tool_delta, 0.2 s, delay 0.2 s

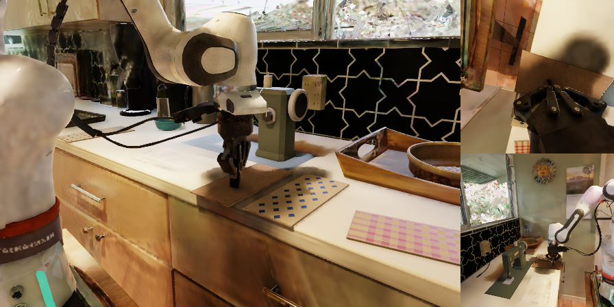R 10 277 684, 0 100 3, 42 -2 91, 0. Camera 293, 0 29 96, 100 0 0

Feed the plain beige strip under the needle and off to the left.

R546521519502499504499
